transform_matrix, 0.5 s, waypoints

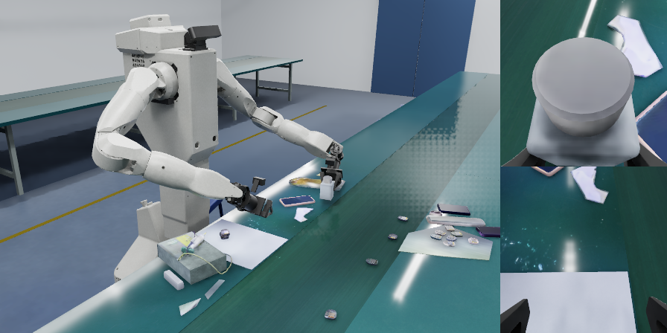R 507 -115 150, -1 80 -60, 100 1 0, 84. L 547 400 76, 20 -80 -56, -97 -23 -1, 54. Camera 1376 -1436 904, -54 77 -34, 82 57 0
right matrix: -0.005 1.000 -0.010 0.507 0.598 0.011 0.801 -0.115 0.801 -0.002 -0.598 0.150; gripper: 0.084
left matrix: 0.127 -0.972 0.197 0.547 -0.550 -0.235 -0.801 0.400 0.825 -0.007 -0.564 0.076; gripper: 0.054

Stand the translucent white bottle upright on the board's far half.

right matrix: 0.000 1.000 -0.012 0.508 0.600 0.010 0.800 -0.114 0.800 -0.007 -0.600 0.153; gripper: 0.085
left matrix: 0.074 -0.991 0.107 0.526 -0.558 -0.130 -0.820 0.202 0.827 0.001 -0.563 0.091; gripper: 0.048
